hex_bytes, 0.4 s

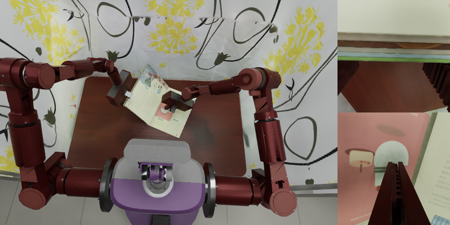R 1 1129 498, -53 85 7, -84 -53 12, 0. L -223 1008 493, 3 100 -2, -41 -1 -91, 60. Camera 1157, 1 92 38, 100 -1 0

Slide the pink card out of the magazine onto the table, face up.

8007E6834800800800FFF7307F78AD8107E67FE58A
